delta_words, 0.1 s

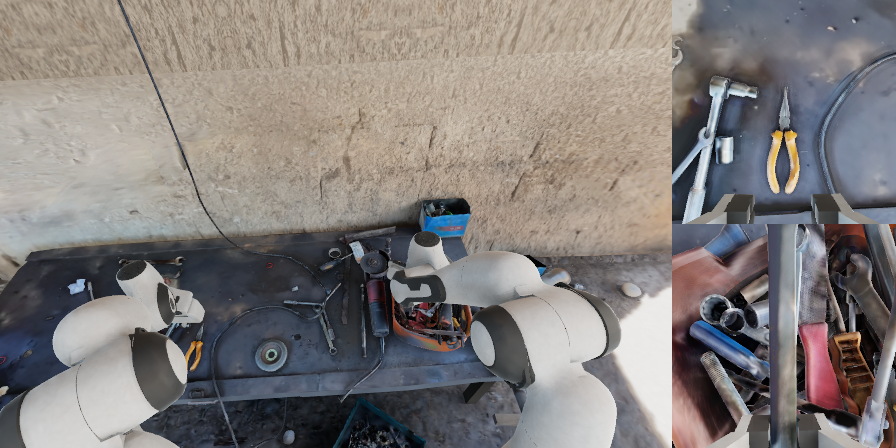R 232 998 606, 3 100 2, 87 -1 -49, 13. L -521 947 478, 0 100 0, 100 0 0, 29. Camera 1133, -3 73 68, 100 3 0

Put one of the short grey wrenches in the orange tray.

R right 9 down 18 near 6 tipnear 1 cw 2 tipleft 1 close 13 L right 0 tipaway 0 close 1
